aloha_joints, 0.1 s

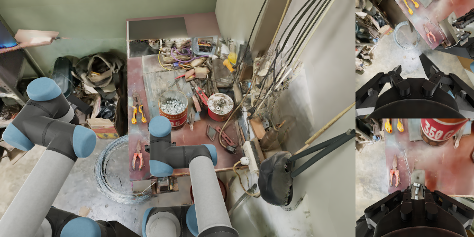R joints -184 -111 144 -128 -87 -4, 311 -82 123, 10 5 -99, 0 -100 -5, 26. L joints -203 -116 117 -88 -91 18, 322 211 303, -4 0 -100, -66 -75 3, 85. Camera -108 -106 1098, 51 -6 -86, -12 -99 0
[-3.548, -2.024, 2.035, -1.543, -1.589, 0.315, 1.00, -3.206, -1.935, 2.506, -2.239, -1.516, -0.064, 0.30]

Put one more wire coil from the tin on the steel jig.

[-3.548, -2.024, 2.035, -1.543, -1.589, 0.315, 1.00, -3.206, -1.936, 2.506, -2.237, -1.516, -0.069, 0.39]
